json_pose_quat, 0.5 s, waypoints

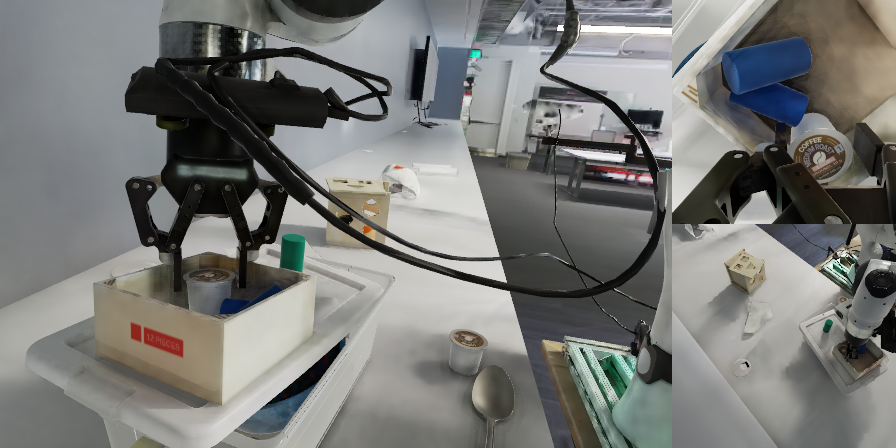R 558 284 166, -4 10 -99, 81 58 3, 54. Camera 354 611 341, 24 -93 -29, -96 -27 7
{"arm": {"position": [0.558, 0.284, 0.166], "rotation": [0.041, -0.457, -0.888, -0.037], "gripper": 0.054}}

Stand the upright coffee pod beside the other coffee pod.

{"arm": {"position": [0.558, 0.283, 0.165], "rotation": [0.037, -0.457, -0.888, -0.040]}}
